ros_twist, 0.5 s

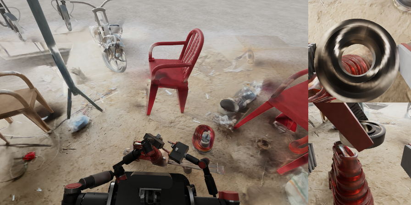R 416 -101 428, 56 79 -24, 82 -58 0, 70. L 460 -39 425, 47 -33 -82, -57 -82 0, 64. Camera -93 -9 1487, 67 2 -74, 3 -100 1

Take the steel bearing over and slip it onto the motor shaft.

right_twist: {linear: {x: 0.034, y: 0.035, z: -0.006}, angular: {x: 0.00, y: 0.00, z: 0.00}}
right_gripper: {position: 0.070}
left_twist: {linear: {x: 0.001, y: 0.004, z: -0.003}, angular: {x: 0.01, y: 0.00, z: -0.01}}
left_gripper: {position: 0.022}
